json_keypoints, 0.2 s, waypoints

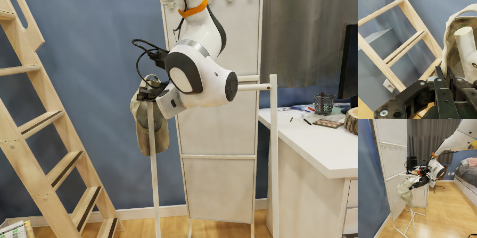R 463 321 239, -19 96 -18, 91 10 -41, 7. Camera 112 -359 382, 57 77 -28, 79 -61 -7
{"arm": {"points": [486.3, 205.0, 261.4, 451.0, 319.3, 244.9, 475.5, 322.1, 234.0]}}

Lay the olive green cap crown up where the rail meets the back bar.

{"arm": {"points": [485.4, 205.4, 266.4, 452.8, 320.1, 249.8, 471.4, 322.4, 241.5]}}
